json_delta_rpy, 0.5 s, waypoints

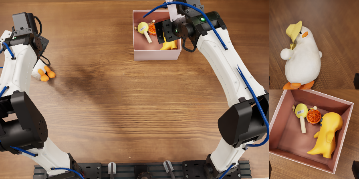R 476 -107 215, 52 17 -84, 31 -95 0, 94. L 424 410 136, 29 46 -84, 90 -43 8, 95. Camera 39 30 893, 30 -1 -95, -3 -100 0

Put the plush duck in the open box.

{"right": {"position": {"x": -0.2, "y": 0.0, "z": 0.0}, "grip": 1.00}, "left": {"position": {"x": -4.6, "y": 10.6, "z": -63.9}, "rotation": {"roll": -0.8, "pitch": 4.6, "yaw": -1.3}}}
